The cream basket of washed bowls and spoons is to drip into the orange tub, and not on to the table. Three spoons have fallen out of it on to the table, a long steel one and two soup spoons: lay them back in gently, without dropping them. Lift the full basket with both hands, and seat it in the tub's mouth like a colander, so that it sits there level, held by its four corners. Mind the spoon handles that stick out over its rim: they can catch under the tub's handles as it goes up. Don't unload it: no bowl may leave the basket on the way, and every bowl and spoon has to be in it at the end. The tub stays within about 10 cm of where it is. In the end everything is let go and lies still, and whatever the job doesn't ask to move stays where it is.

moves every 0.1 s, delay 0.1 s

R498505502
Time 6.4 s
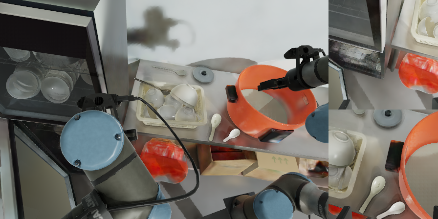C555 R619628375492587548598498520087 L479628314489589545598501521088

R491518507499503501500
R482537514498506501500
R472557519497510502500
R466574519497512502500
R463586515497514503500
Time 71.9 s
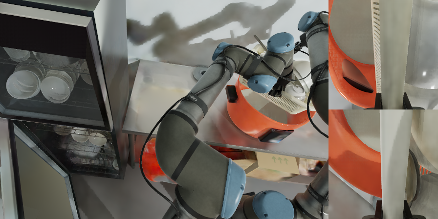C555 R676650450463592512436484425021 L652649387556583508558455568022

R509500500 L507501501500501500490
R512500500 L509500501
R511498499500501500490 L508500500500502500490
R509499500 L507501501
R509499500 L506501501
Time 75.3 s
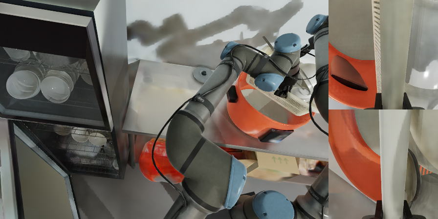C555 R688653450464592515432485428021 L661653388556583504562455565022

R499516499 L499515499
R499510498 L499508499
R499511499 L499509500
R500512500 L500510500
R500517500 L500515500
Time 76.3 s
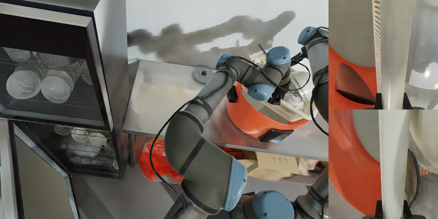C555 R688665450464592515432485428021 L661665388556583504562455565022

R500510500 L499507500
R500510500 L499507500
R500510500 L499508500
R500509500 L500506501
R500509500 L500505501
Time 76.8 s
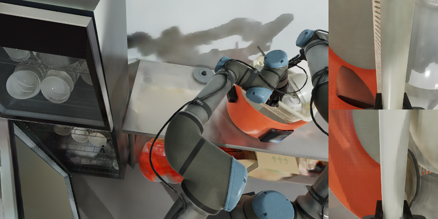C555 R688668450464592515432485428021 L661668388556583504562455565022

R500509500 L500505501
R499508500 L499505500
R499508500 L499506500
R499508499 L499505500
R500507500 L500503501
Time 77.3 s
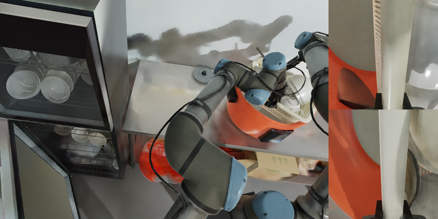C555 R688670450464592515432485428021 L661671388556583504562455565022

R500507500 L500502501
R500505500 L500502501
R500505500
R500505500 L500502501
R499506500 L499502500
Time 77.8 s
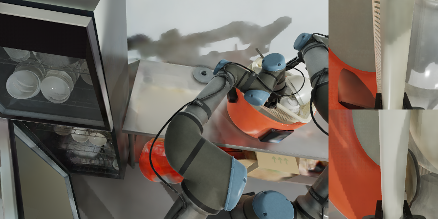C555 R688671450464592515432485428021 L661672388556583504562455565022

R499507500 L499503500
R500506500 L499504500
R500504500
R500504500 L500502501
R500505500 L500502500
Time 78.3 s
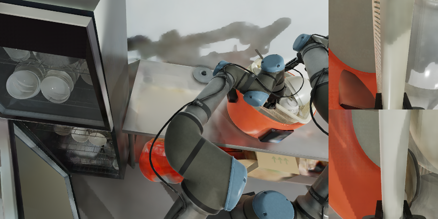C555 R688673450464592515432485428021 L661673388556583504562455565022

R500505500 L500502500
R500505500 L500503500
R500504499 L500502500
R500504499 L500502500
R500503499
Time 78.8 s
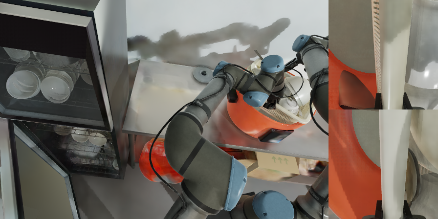C555 R688674450464592515432485428021 L661674388556583505562455565022

R500502499
R500502499
R500502499
R500502499
R500502499
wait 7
R500502499 L499501500
R500502499 L499502500
R500502499 L500502500
R500502499
R500502499499500501524 L499501500500500500524
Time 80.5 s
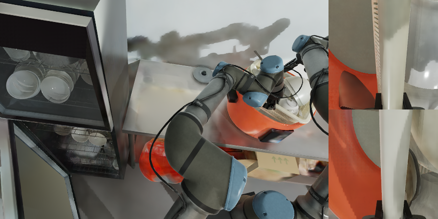C555 R688674450464592515432485428021 L661674388556583504562455565022

R500501499499500501524 L499500500500500500524
R500500499499500500524 L498499500500500500524
R501499500500500500515 L498497501500500500516
R503493500 L495492501500500500505
R504487499 L492487500
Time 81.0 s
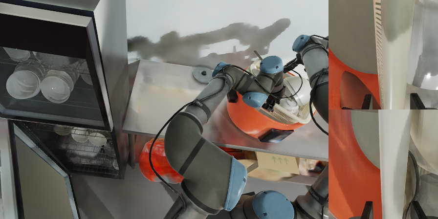C555 R688674449463592514432484428045 L661675388556583504562455565046

R506484498 L490482500
R506486498 L490483500
R506485498 L490484500
R506484498 L489484500
R506485497 L489484500
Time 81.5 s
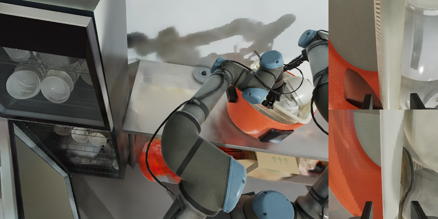C555 R690667449463592514432484428045 L657669387556583504562455565046

R506485498 L490484500
R506486498 L490485499
R506486499 L490485499
R506486498 L489484500
R506486498 L490484500
